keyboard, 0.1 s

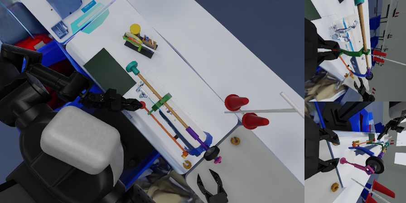R 269 982 -303, -30 58 76, 92 -5 40, 58. L -62 940 43, 86 50 -7, 4 -22 -97, 0. Camera 1104, 0 100 7, 100 0 0

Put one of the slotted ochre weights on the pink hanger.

R> a10 f14 s10 i1 e3 z9
